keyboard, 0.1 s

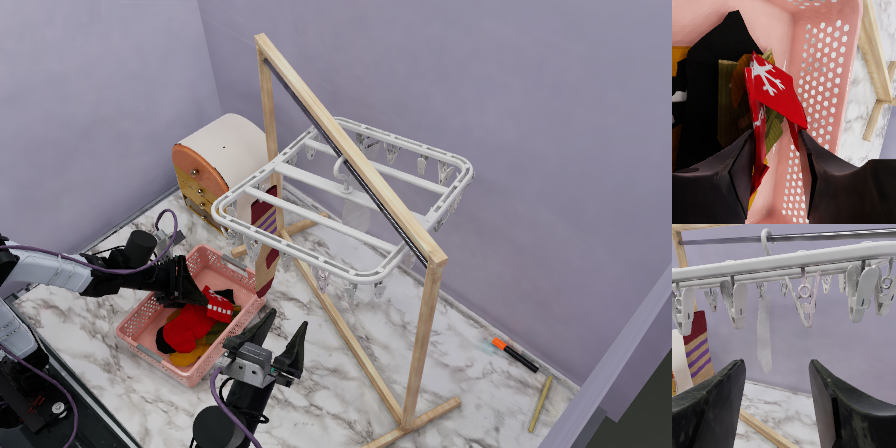R -73 902 570, 36 -41 83, 92 0 -40, 49. L -300 1287 868, 78 58 26, 63 -74 -24, 34. Camera 1371, 0 76 65, 100 0 0

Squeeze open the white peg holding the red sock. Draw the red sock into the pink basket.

R> r1 s1
